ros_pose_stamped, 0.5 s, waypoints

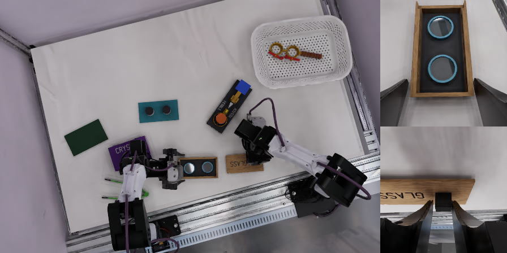R 146 -115 24, -15 5 -99, -19 -98 -2, 20. L 191 141 29, -22 -88 -42, -97 24 0, 86. Camera 219 108 1322, 8 -2 -100, -26 -97 0
right_pose: {position: {x: 0.1460, y: -0.1149, z: 0.0235}, orientation: {x: -0.992, y: 0.094, z: 0.078, w: 0.019}}
right_gripper: {position: 0.0196}
left_pose: {position: {x: 0.1909, y: 0.1412, z: 0.0285}, orientation: {x: 0.518, y: -0.664, z: 0.333, w: 0.424}}
left_gripper: {position: 0.0860}

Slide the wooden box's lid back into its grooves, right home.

right_pose: {position: {x: 0.1486, y: -0.1088, z: 0.0458}, orientation: {x: -0.993, y: 0.097, z: 0.056, w: 0.037}}
right_gripper: {position: 0.0086}
left_pose: {position: {x: 0.1902, y: 0.1425, z: 0.0275}, orientation: {x: 0.522, y: -0.663, z: 0.330, w: 0.424}}
left_gripper: {position: 0.0863}
